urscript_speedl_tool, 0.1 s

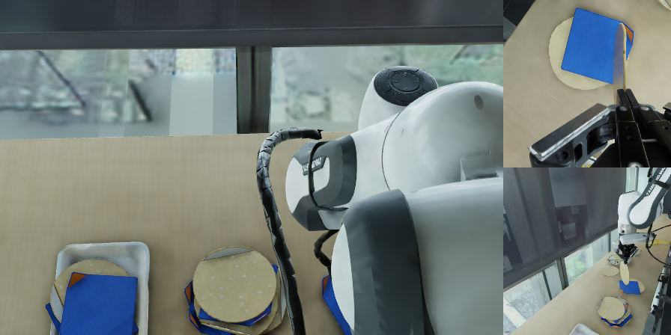R 174 1046 551, 1 100 -1, -70 1 71, 3. Camera 1211, 0 85 53, 100 0 0

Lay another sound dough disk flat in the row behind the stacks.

speedl(in_tool([-0.009, 0.032, 0.004, 0.00, 0.00, 0.00]), a=5)
rq_move(246)
